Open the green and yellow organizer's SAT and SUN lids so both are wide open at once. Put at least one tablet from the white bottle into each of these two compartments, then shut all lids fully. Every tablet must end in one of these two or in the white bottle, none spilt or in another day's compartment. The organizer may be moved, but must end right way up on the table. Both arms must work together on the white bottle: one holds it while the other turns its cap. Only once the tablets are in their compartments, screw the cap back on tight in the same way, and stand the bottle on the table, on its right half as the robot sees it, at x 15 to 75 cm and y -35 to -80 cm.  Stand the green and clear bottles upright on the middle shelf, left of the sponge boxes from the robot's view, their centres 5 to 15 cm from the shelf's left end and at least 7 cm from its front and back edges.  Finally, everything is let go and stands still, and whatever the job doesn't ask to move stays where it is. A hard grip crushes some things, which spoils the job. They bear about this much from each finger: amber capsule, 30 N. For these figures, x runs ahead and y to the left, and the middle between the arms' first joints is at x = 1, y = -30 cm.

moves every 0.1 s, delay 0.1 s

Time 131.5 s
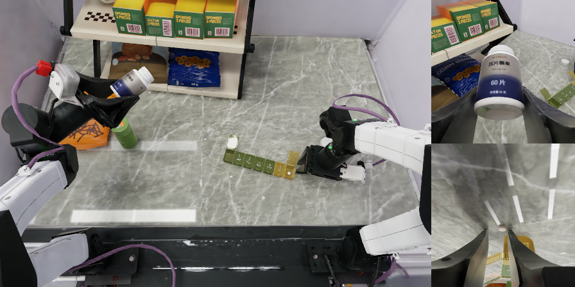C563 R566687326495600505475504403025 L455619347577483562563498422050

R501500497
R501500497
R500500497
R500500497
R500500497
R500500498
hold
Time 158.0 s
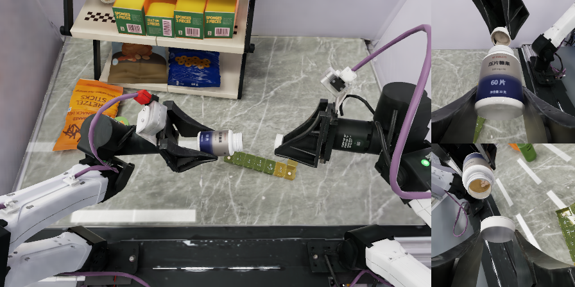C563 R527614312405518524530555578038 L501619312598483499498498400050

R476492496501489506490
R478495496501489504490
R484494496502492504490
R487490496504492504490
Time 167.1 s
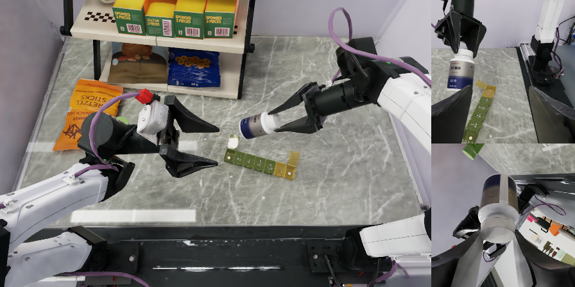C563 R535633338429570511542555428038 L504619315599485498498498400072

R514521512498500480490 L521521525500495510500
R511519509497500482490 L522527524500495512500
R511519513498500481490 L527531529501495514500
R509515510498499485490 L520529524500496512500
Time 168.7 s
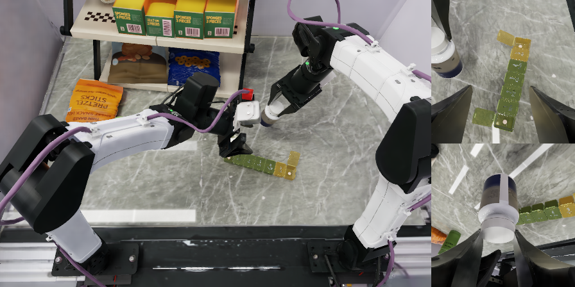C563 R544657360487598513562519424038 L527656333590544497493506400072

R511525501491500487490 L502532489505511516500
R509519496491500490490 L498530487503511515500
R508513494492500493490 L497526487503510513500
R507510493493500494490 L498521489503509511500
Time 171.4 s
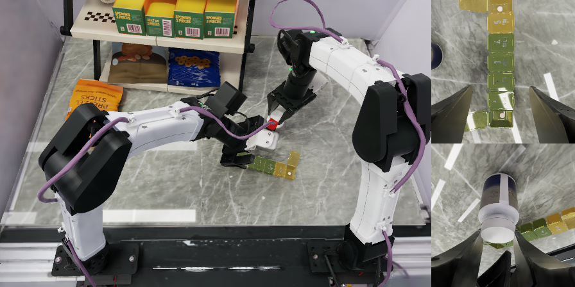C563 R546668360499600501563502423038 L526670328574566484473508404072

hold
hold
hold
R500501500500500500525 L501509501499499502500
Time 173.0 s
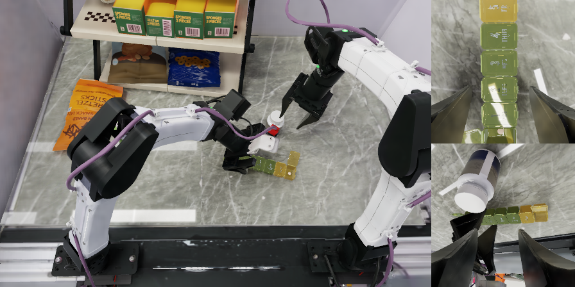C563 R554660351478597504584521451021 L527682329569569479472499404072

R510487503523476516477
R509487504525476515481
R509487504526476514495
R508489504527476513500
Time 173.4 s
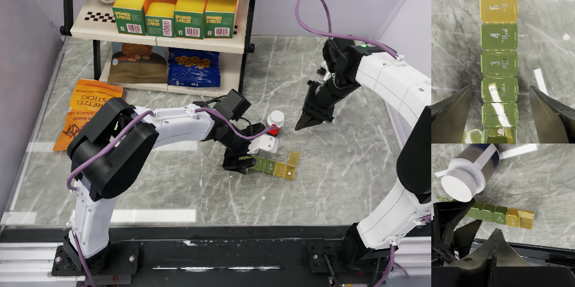C563 R558661347465593512589537474000 L527682329569569479472499404072

R508489504528476512500
R507489504530477511500
R507489504530477510500
R507489504531478509500
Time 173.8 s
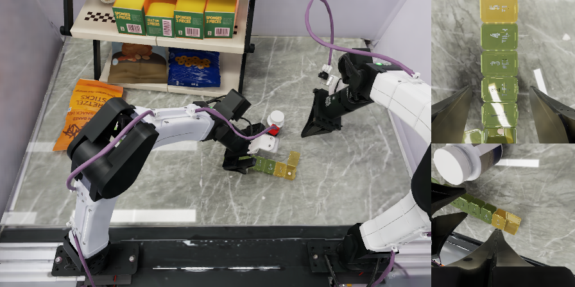C563 R561662343455587520589546500000 L527682329569569479472499404072

R506489506532478508500
R506490506533478507500
R505490505533479507500
R505489506534479506500
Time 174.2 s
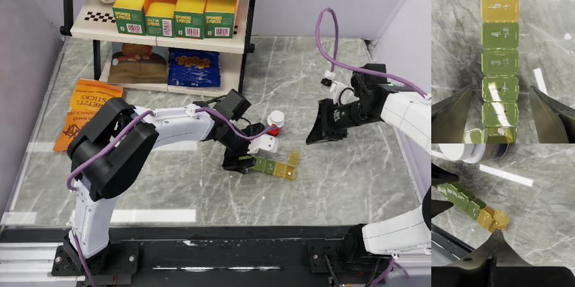C563 R563664339447579529584547526000 L527682329569569480473499404072

R505489506535480505500
R504488506535480504500
R503488505536481503500
R502488505536481502500
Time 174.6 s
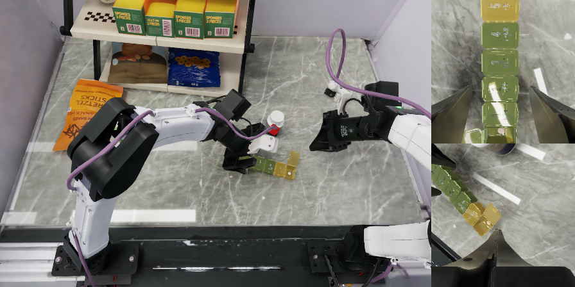C563 R565666335440571537577539550000 L527682329569569480473499404072

R502488505536482501500
R502488505536482500500
R501487505537482499500
R501487504537483499500
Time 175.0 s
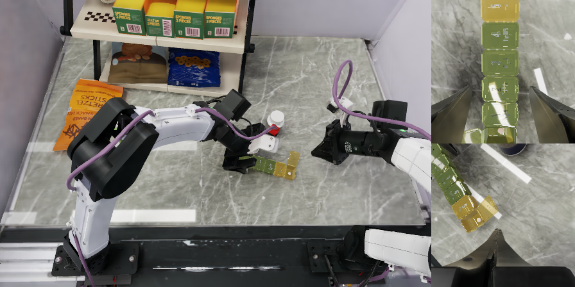C563 R566668332436563544570525566000 L527682329569569480473499404072

R500486504537483498500
R499489503535484498500
R498490503533485498500
R498491505528487499500
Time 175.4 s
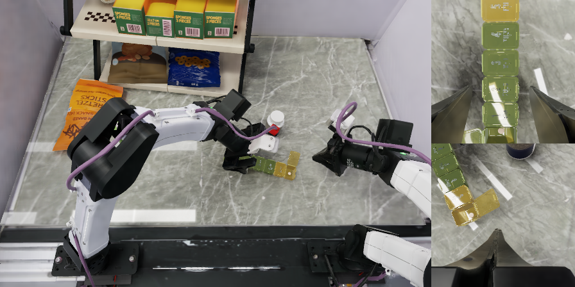C563 R566671328432553550560503580000 L527682329569569480473499404072

R498490508521490500500
R499490511515492502500
R499492510510494503500
R499497507506495504500
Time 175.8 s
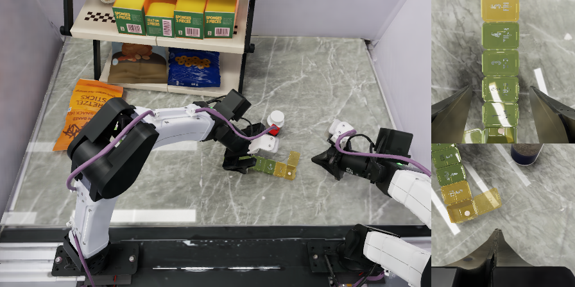C563 R566672328429550550556495583000 L527682329569569480473499404072

R498497506505496504500
R498495507505497504500
R499492507506497504500
R499490507506498504500
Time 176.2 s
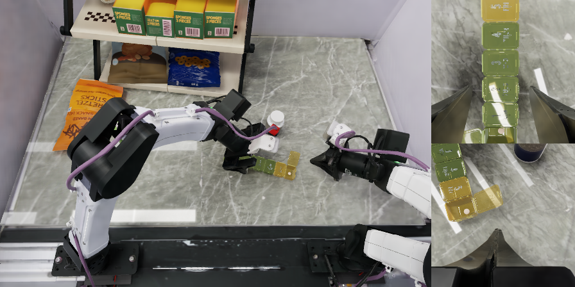C563 R566674328428550548554496584000 L527682329569569480473499404072

R499489506506498504500
R499489506505498504500
R499489506505498504500
R499490506505498503500
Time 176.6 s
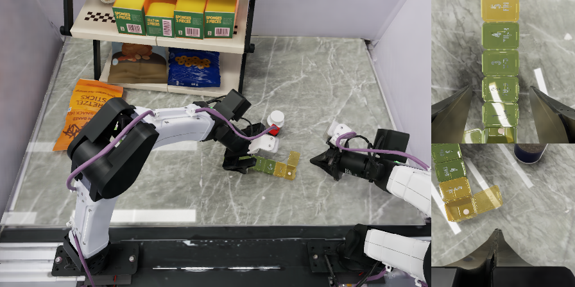C563 R566673328427549549553495584000 L527682329569569480473499404072

R499491506504499502500
R499493505503499501500
R500495504
R501497503
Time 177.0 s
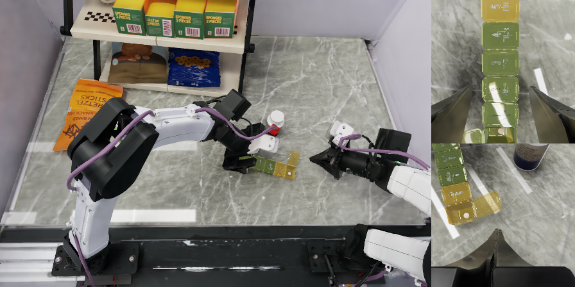C563 R565672329425545549552494585000 L527682329569569480473499404072

R501498503
R502498503
R502498503
R501499502
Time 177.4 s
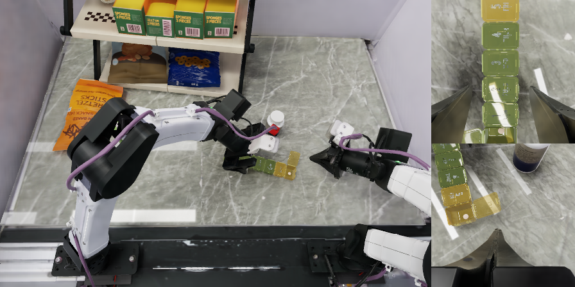C563 R566671329425545549552493585000 L527682329569569480473499404072

hold
R500502499
R500502499
R500502499
R500502499
R500502499
R500502499
R500502499
R500502499
hold
R501502499
R499509501495500501500 L500500500500500500460
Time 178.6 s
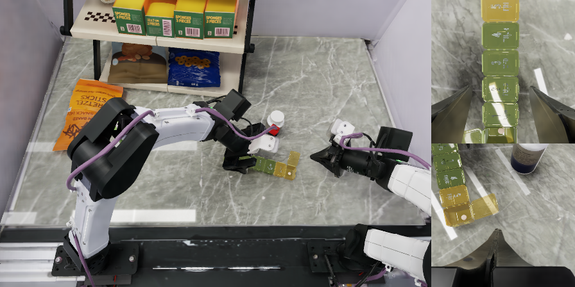C563 R566671330426545549552493585000 L527682329569569480473499404072

R497517503490499503500 L500500500500500500460
R494523505487497504500 L500500500500500500460
R493522509487496503500 L500500500500500500460
R489516510491493502500 L500500500500500500460
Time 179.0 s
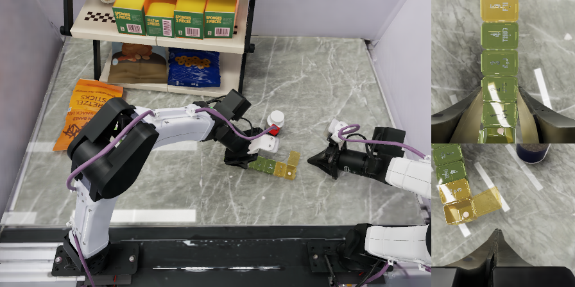C563 R565678330423548542551507586000 L527682329569569480473499404041

R486512509494492501500 L500500500500500500460
R483504506498491500500
R480497504501490500500
R482485502507492499500
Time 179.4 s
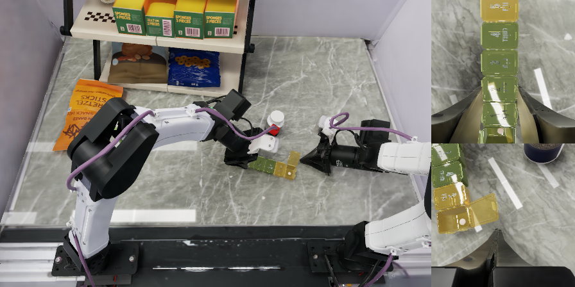C563 R560681332419549533544512589000 L527682329569569480473499404041

R485477500511493498500
R485471492514493499500
R482469484516492500500
R481480471511493501500
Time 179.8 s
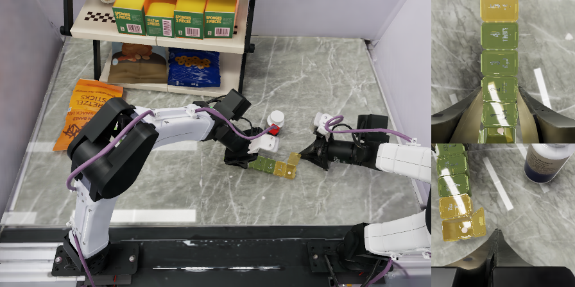C563 R557673332420548536540497592000 L527682329569570480473499404041

R483491465507494501500
R485503466500494502500
R488512469496495503500
R492522477488497504500
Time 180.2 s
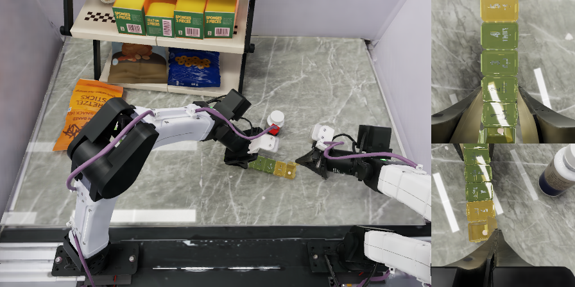C563 R555672325419547536537492593000 L527682329569570480473499404041

R494530482482498504500
R494528488481498504500
R496524490482498504500
R500521489486500500500
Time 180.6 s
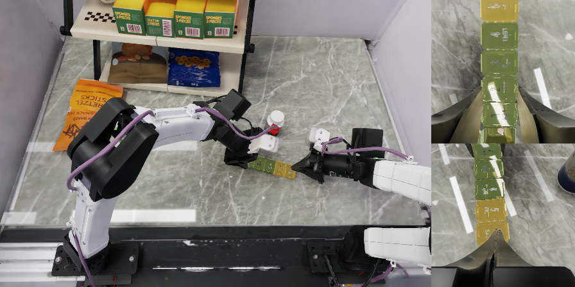C563 R552676324414542527533506594000 L527682329569570480473499404041

R502521486488501497500
R505520484490502494500
R505520484490502493500
R505520484490502493500
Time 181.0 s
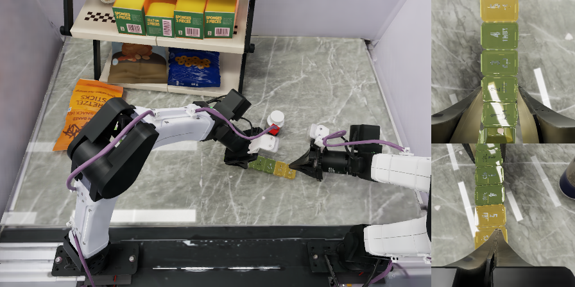C563 R552676325413541526532508594000 L527682329569570480473499404041

R505520484490502493500
R505507484490502493500
R505494484490502493500
R504482485493500491500
R500472489498497491500
R497471494503493491500 L499500500499500500528
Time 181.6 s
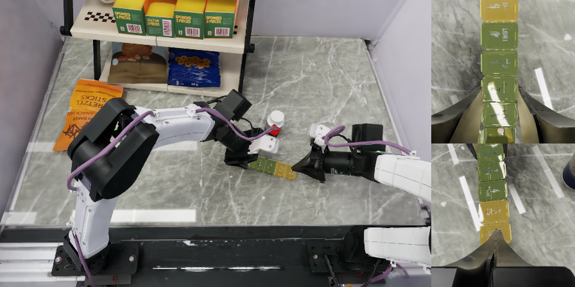C563 R553671323417548527534507594000 L528682329569569480472500404041

R495477494504492491500 L499500501499499500528
R497490491501493494500 L498486500502500498527
R498498491499496496500 L498472501504499496500
R499500492499497497500 L496458502507499493500
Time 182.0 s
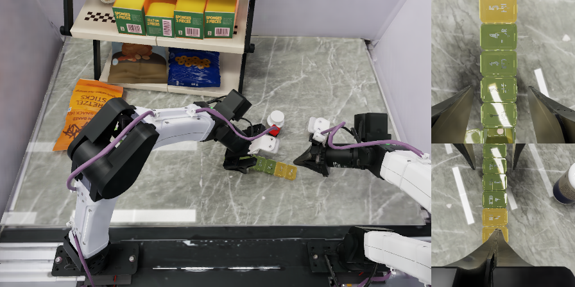C563 R552667323418552524530503595000 L528680329570568480472501404068

R499499495500498498500 L494445503509498490500
R499499496 L492448503508498490500
R492499498502498497540 L482463513505496489500
R486499501504498495540 L472480522501494489500
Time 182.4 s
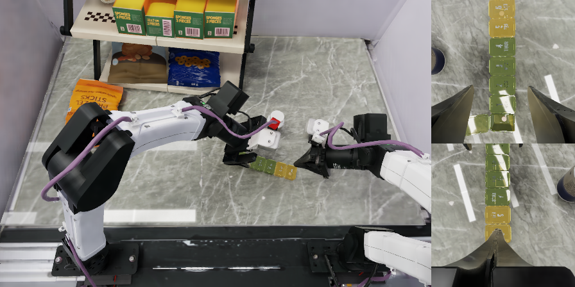C563 R552667322418553523529503596007 L528666329577562484472511405068

R483500503505499495540 L464493528499493490500
R481503507506502494530 L462494531499492489500
R480506509507505493526 L466490530500493487500
R479508508506505493516 L469487527501494486500
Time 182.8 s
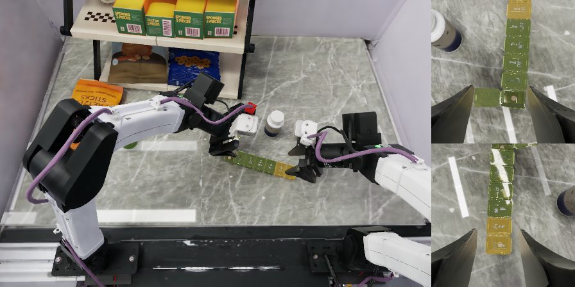C563 R543667322421557522523494597067 L516668339584554490483508402068

R484507510506506494500 L473491525500495488460
R490505512506507495500 L478496521500496490460
R494505510505507496500 L483500515499497492460
R495506507503506497500 L485507511498498495470
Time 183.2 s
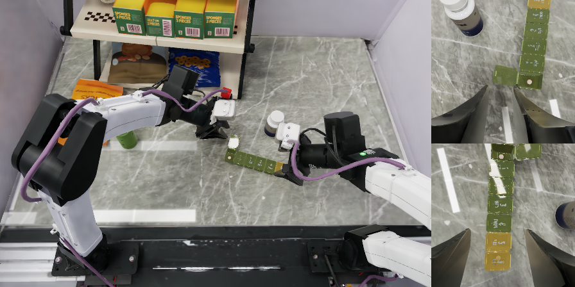C563 R539667324424560527525488596068 L510665346589546494488510401026

R498506505502505498500 L488510506497498497475
R500505504501504499500 L491515503496499500490
R501506503500503500500 L493516501495499501500
R501506501 L494517500495499501500
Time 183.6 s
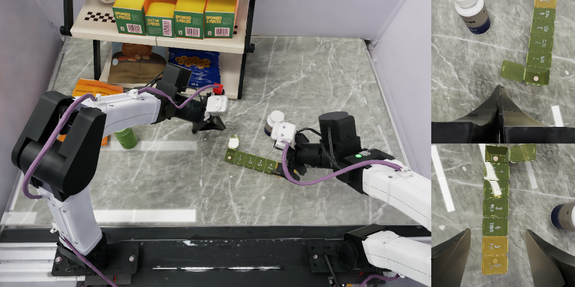C563 R538667325426561529527486595068 L509667348590543493488509401000

R500505501 L493517501495498502500
R500505500 L493515503496498502500
R501505500 L493514504497498502500
R500504500 L494513504497498501500
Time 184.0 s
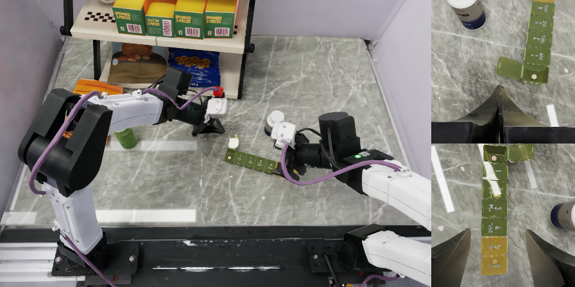C563 R539668325426561530528486595068 L509671347589544492488506401000

R500502500 L494509504498498501500
L495505504
L495502504
L495502504
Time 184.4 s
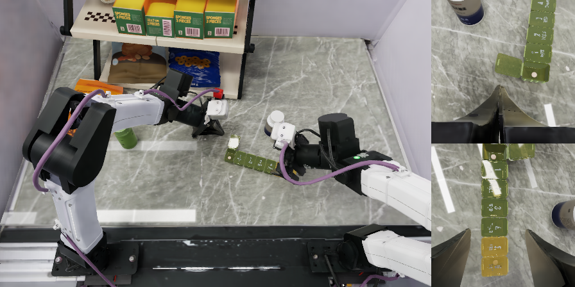C563 R538668325426560531528486595068 L508672347589544491488504401000

L495502504
L495503504
L495502504
L497502502
L498502501
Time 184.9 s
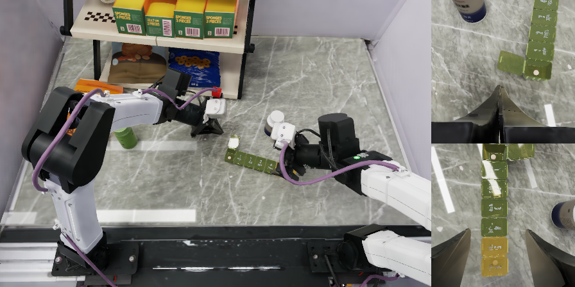C563 R538668325426560531528486595068 L507673349589544493490504401000

hold
hold
hold
hold
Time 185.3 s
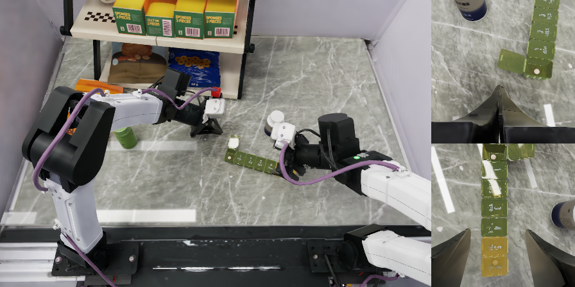C563 R538669325427561530528487595068 L507673348589544492490504401000

hold
R499508499497500498500
R499516499493501497500
R499522499491501496500
R499523501490502496500
R499517505492502497500
R498512508494501498500
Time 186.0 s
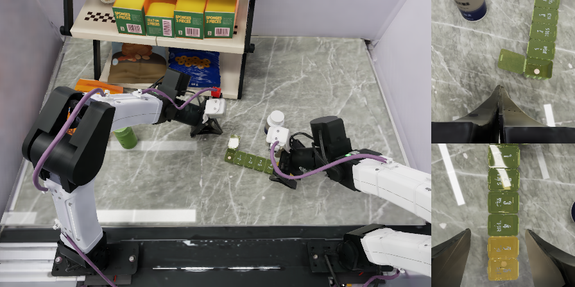C563 R539678322430568521528498596068 L507673349589544492490504401000

R497508511495501499500 L504511500498501501500
R496505514497501499500 L508521501496501502500
R495500514 L512527501495502503500
R496496513 L514526499495503502500
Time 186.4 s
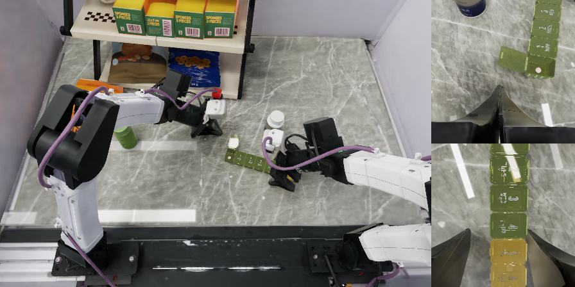C563 R539683322432571517528504596068 L507680349588546490490499401000

R496493513502501501500 L518515497498504501500
R496492513503501502500 L523508493500506500500
R496492513503501502500 L524495490502507499500
R496492513503501502500 L523486489504506498500
